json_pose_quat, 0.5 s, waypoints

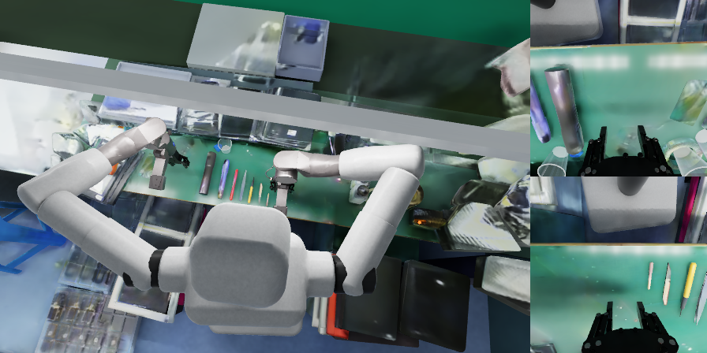R 299 -94 54, 0 0 -100, 13 99 0, 36. L 385 303 77, -1 0 -100, 13 99 0, 47. Camera -1 -39 1139, 31 1 -95, 3 -100 0
{"right": {"position": [0.299, -0.094, 0.054], "rotation": [0.001, 0.063, 0.998, -0.001], "gripper": 0.036}, "left": {"position": [0.385, 0.303, 0.077], "rotation": [0.003, -0.065, -0.998, -0.001], "gripper": 0.047}}

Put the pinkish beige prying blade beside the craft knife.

{"right": {"position": [0.299, -0.112, 0.060], "rotation": [0.001, 0.063, 0.998, 0.000], "gripper": 0.040}, "left": {"rotation": [0.003, -0.069, -0.998, -0.001]}}
